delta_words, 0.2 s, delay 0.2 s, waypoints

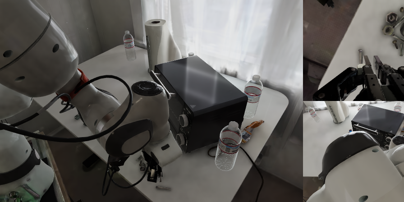R -29 597 367, 0 100 0, 24 0 97, 13. Camera 647, -5 62 78, 100 9 0

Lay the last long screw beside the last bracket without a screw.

R right 12 down 8 near 9 tipaway 1 ccw 2 tipleft 1 close 1
